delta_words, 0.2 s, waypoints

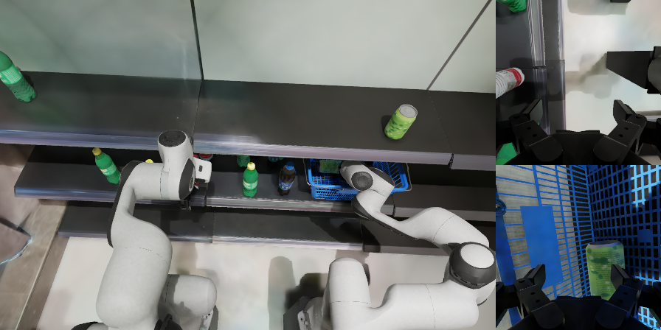R 454 1132 747, 12 69 71, -15 72 -68, 78. L -182 947 469, 0 100 -1, -4 -1 -100, 85. Camera 1250, 2 84 54, 100 -2 0

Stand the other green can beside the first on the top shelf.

R left 1 down 6 away 1 tipnear 2 tipright 1 open 1
